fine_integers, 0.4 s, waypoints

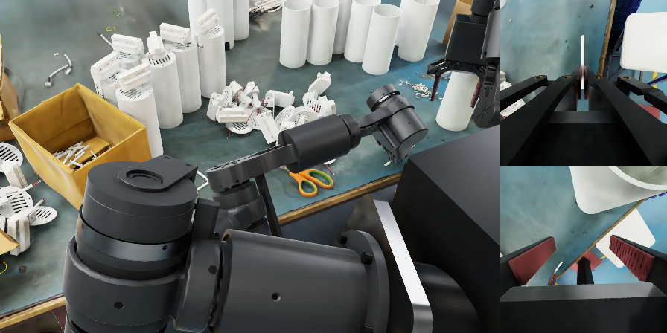R 444 -440 119, -4 0 -100, -69 -72 3, 86. L 406 -257 39, 28 -50 -82, -96 -22 -20, 4. Camera -212 421 817, 65 -30 -69, -42 -91 0
44432,-43952,11872,29021,-11612,-574,8560,40583,-25687,3861,21396,-18204,8392,356

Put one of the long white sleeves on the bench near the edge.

44455,-43954,11878,29011,-11605,-558,8560,40310,-30010,2501,21197,-18380,8494,0
